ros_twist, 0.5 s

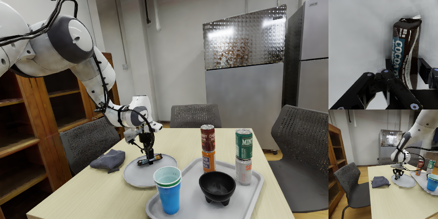R 678 4 18, -1 0 -100, 80 60 0, 43. Camera -18 -347 464, 92 31 -23, 29 -95 -12

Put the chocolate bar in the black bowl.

twist: {linear: {x: -0.002, y: 0.000, z: 0.042}, angular: {x: 0.01, y: 0.01, z: -0.01}}
gripper: {position: 0.037}
